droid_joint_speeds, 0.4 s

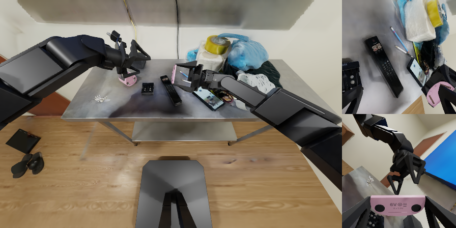R joints -48 32 60 -85 -3 23 -46, 548 0 170, -5 97 25, 67 -15 72, 70. L joints 60 -51 -60 104 122 28 -35, 607 146 174, 43 -73 -54, -18 -65 74, 99. Torso joints 40. Base. Camera 220 25 423, 50 0 -87, 0 -100 0

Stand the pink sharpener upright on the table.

[0.00, 0.00, 0.00, 0.00, 0.00, 0.00, 0.00, 0.35, 0.17, 0.10, 0.16, -0.06, -0.07, 0.90, -0.29, 0.00, 0.000, 0.000, 0.000, -0.002]
